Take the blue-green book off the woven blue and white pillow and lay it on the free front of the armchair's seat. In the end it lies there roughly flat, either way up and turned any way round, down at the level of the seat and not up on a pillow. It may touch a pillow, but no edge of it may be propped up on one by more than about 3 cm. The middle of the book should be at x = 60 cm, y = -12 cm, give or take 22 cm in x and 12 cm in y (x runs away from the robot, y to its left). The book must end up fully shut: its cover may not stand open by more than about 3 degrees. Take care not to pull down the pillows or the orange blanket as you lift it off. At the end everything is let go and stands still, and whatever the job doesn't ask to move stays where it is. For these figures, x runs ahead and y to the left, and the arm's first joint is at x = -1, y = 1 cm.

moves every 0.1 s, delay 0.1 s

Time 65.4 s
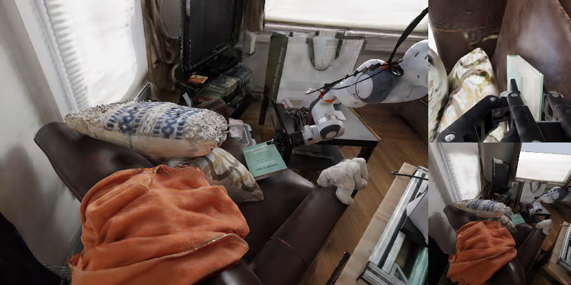C536 R576677492406535503535593492024e636559415

hold
hold
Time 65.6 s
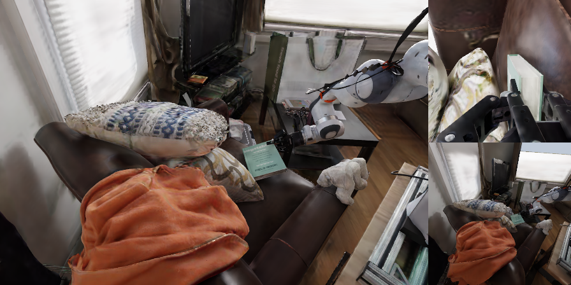C536 R576677492406535503535594492024e636559415

hold
hold
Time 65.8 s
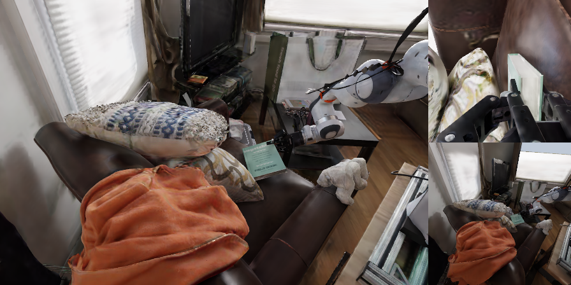C536 R576677492406535503535594492024e636559415

hold
hold
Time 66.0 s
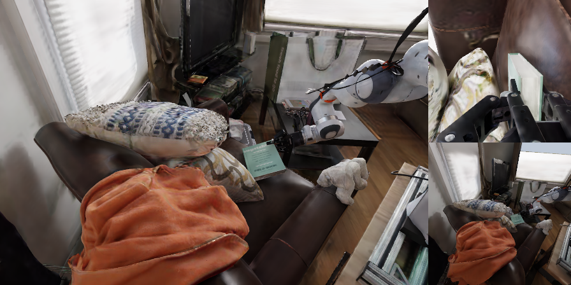C536 R576677492406535503535594492024e636559415

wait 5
R500502499500500499521
R499504499500500499521
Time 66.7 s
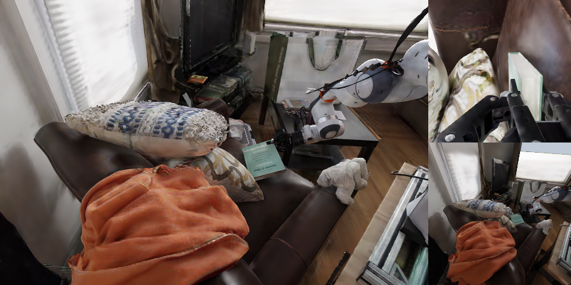C536 R576676492406535503535594492024e636559415

R498508499500500499540
R497513499501500499536
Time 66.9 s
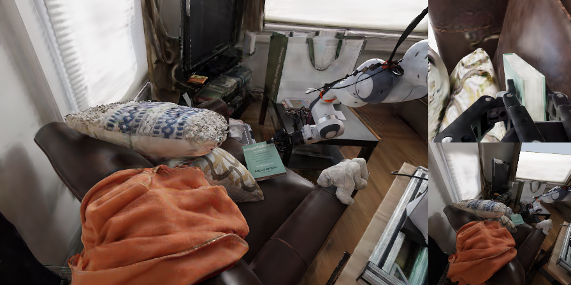C536 R575676492406535503534594492037e636559415

R496519499501499499540
R495524499502499499538
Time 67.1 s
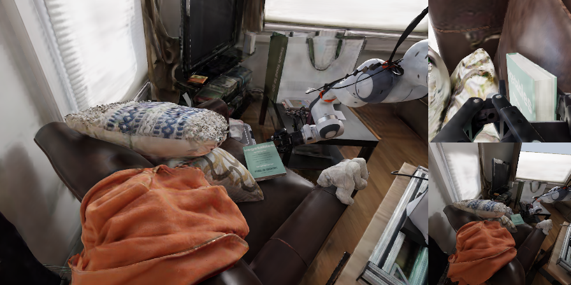C536 R575676492406534503534594491056e636559415

R495526500502499499529
R496526500502499498520
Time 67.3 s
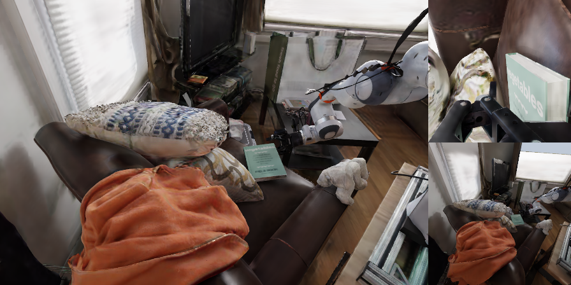C536 R574677492406534503534594491075e636561414

R503522500502500497510
R510517501503500496500
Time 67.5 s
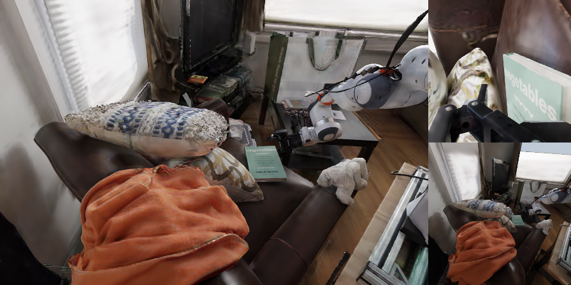C536 R574679492406534502534594490089e636564413

R521514501502500495500
R530513501502499493500
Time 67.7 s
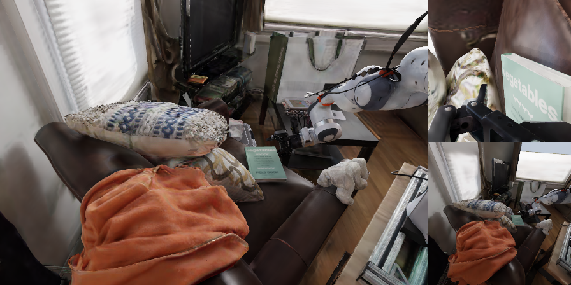C536 R574680491406534502534594490090e636564413

R541507501502499493500
R548499500502500493500
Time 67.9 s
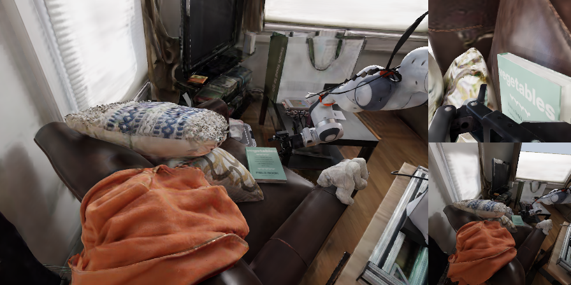C536 R577681492407536502536593491090e637564413

R541496498502500494500
R533479496502499494500
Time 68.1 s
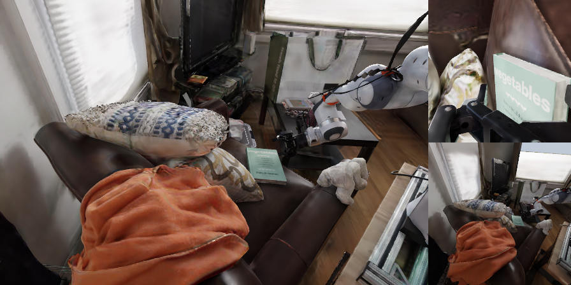C536 R584681493408538503538592490090e639562414

R525466493502498492500
R517455490502497490500
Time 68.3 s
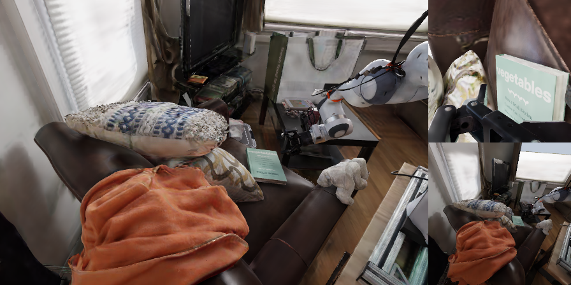C536 R588677494408539503539592489090e640558415

R513448488503497488500
R510451486503497488500e486416504
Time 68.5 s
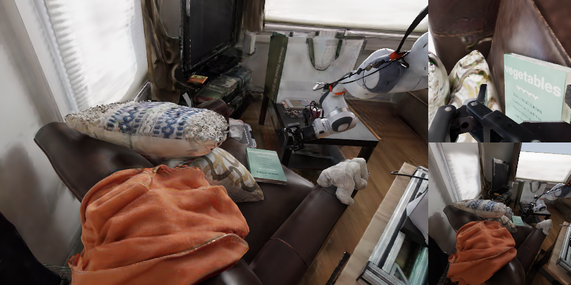C536 R590669495409541503540591489090e640549417

R509458484503497487500e485424500
R509478485503498489500
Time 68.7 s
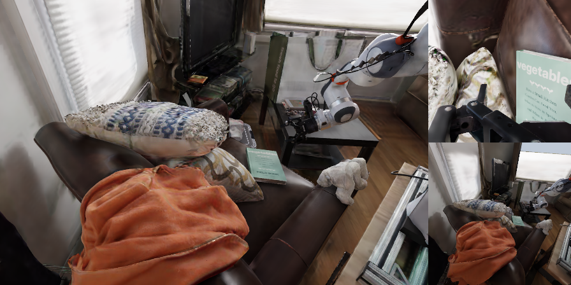C536 R590660495410544501543590490090e638538418

R509495486503500491500
R509508488503500493500
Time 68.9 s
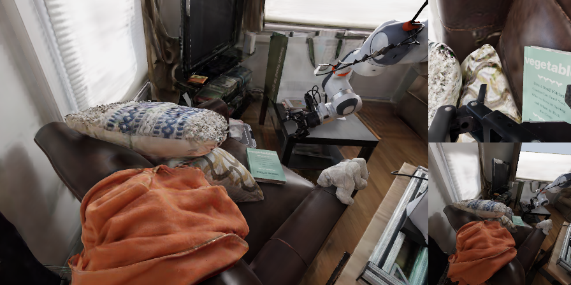C536 R590653494411546500546588490090e637530418

R509515490503500493500
R509517494504500494500
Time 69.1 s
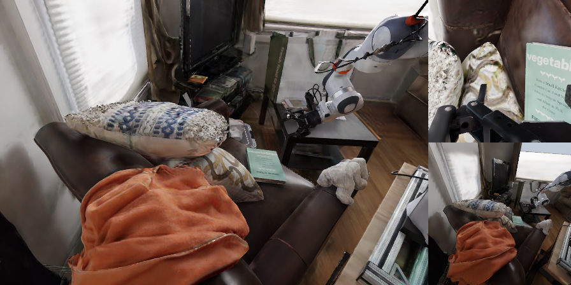C536 R590652493411547500546588489090e637527418

R508516497505500494500
R506511500504499495500
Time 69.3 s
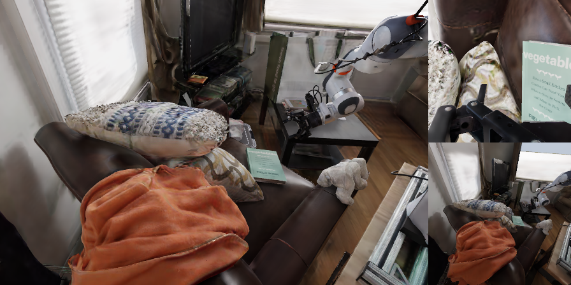C536 R591654491412548500548587489090e637527418

R503506502503500497500
R502502503
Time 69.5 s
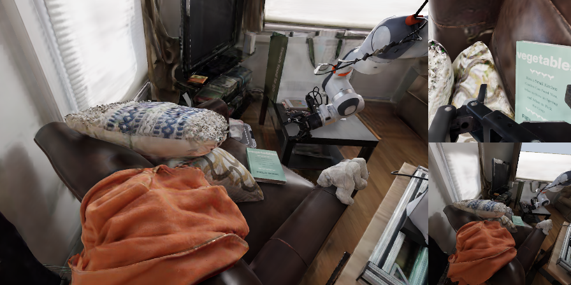C536 R592656491414550501550586491090e636527418

R501500502
R501499502
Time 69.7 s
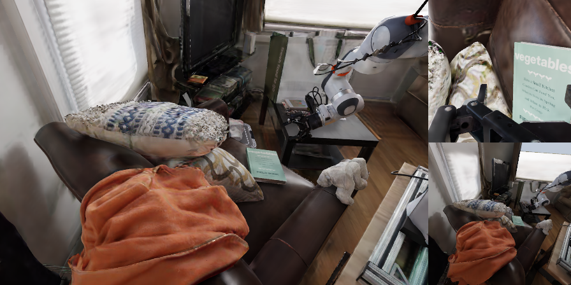C536 R592656491414551501551586492090e636527418

hold
hold
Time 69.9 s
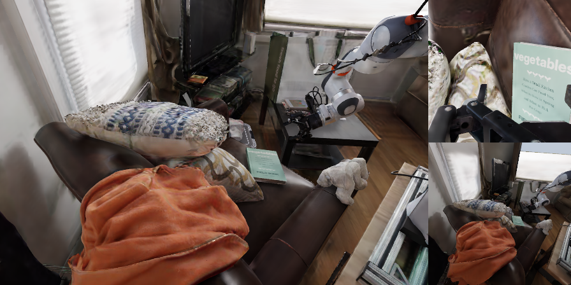C536 R592656491414551501551586492090e636527418

hold
hold
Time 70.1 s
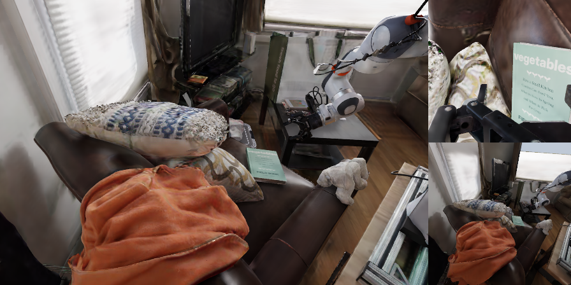C536 R592656491414552502551586492090e636527418

hold
hold
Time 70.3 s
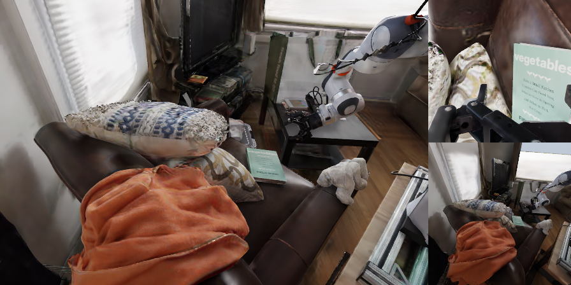C536 R592656492414551502551586492090e636527418

hold
hold
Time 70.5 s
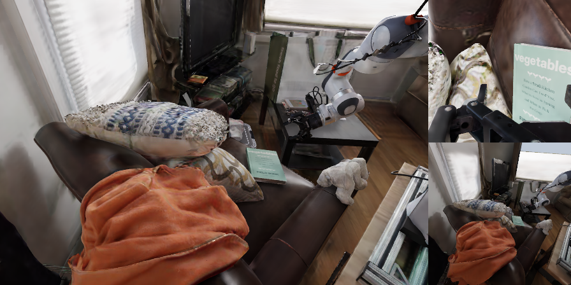C536 R592656492414551502551586492090e636527418

hold
hold
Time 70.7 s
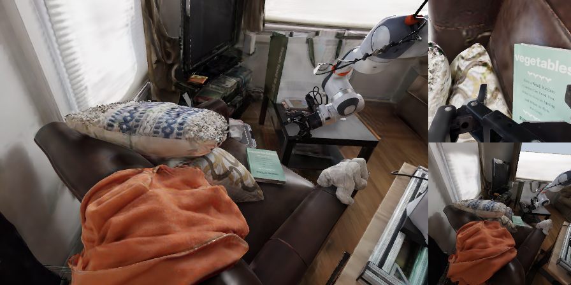C536 R592656492414551502551586492090e636527418

hold
hold
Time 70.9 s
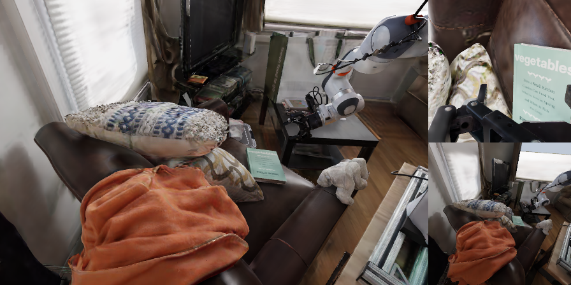C536 R592656492414551502551586492090e636527418

hold
hold
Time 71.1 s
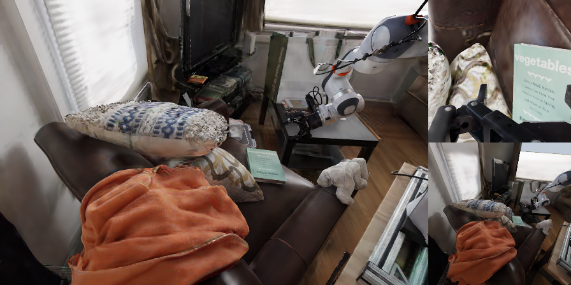C536 R592656492414551502551586492090e636527418

hold
hold
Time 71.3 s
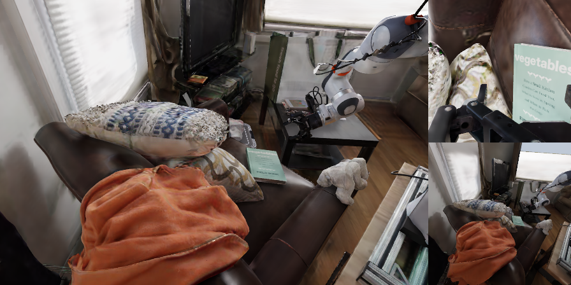C536 R592656492414551502551586492090e636527418

hold
hold
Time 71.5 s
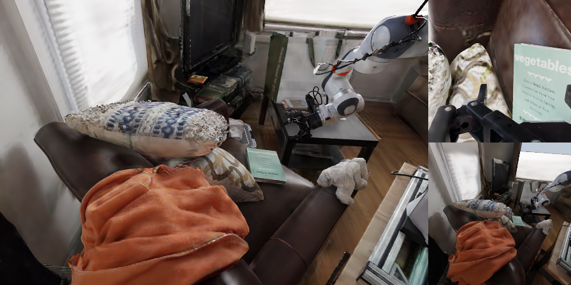C536 R592656492414551502551586492090e636527418

done
